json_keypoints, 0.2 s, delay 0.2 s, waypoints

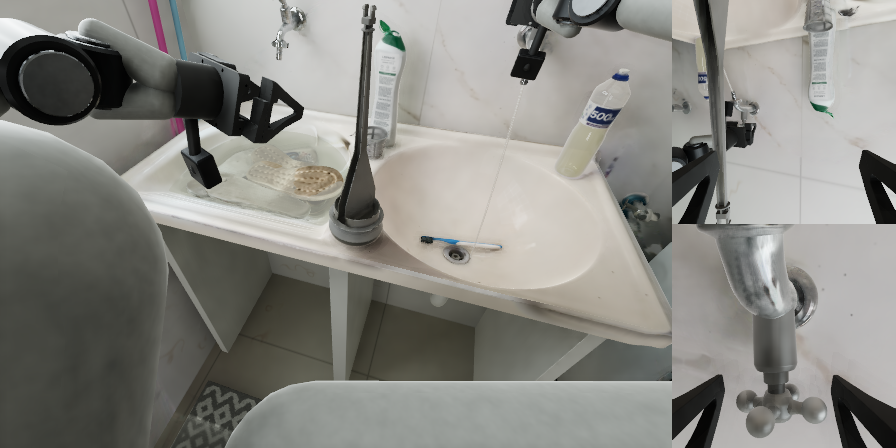R 755 -311 297, 87 -40 -27, 43 90 3, 70. L 480 148 259, 65 -63 -42, 69 72 -1, 89. Base. Camera 62 61 457, 70 1 -72, 0 -100 -1
{"right": {"points": [650.0, -262.3, 329.4, 735.8, -351.3, 295.7, 774.0, -270.3, 298.4]}, "left": {"points": [401.8, 223.8, 309.2, 517.9, 187.4, 258.6, 442.7, 108.7, 259.8]}, "base": [0.0, 0.0, 0.000]}

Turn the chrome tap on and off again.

{"right": {"points": [641.5, -283.1, 331.9, 746.6, -349.3, 299.7, 763.2, -260.3, 298.4]}, "left": {"points": [400.6, 222.2, 308.5, 517.5, 187.1, 258.7, 442.9, 107.8, 258.5]}}
